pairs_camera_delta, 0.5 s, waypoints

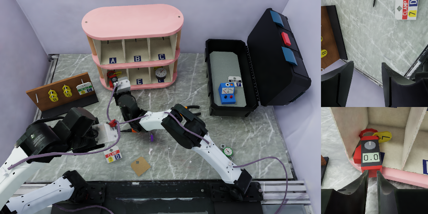R -195 -87 1091, -36 -78 52, 93 -28 22, 10. L -252 100 790, 16 1 99, 27 96 -5, 41. Camera 961, 2 -52 -85

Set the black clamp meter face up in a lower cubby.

R: position x=-4 y=-12 z=+26 rotation rx=-0.8 ry=+0.8 rz=-1.3 grip=-1 | L: position x=+0 y=-1 z=-1 rotation rx=+0.1 ry=+0.1 rz=+0.1 grip=+1
